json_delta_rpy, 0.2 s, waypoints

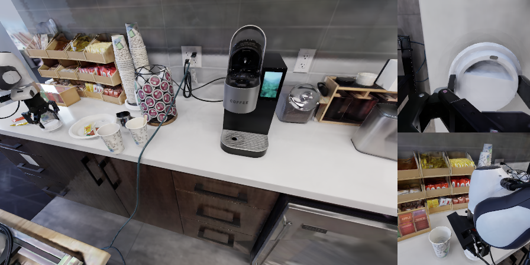R 483 380 34, 1 1 -100, 100 0 1, 75. Camera 57 -590 495, 75 26 -61, 31 -95 -3

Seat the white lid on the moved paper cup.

{"arm": {"position": {"x": -7.0, "y": -2.8, "z": 35.1}, "rotation": {"roll": -0.6, "pitch": 0.3, "yaw": 0.1}, "grip": 0.86}}
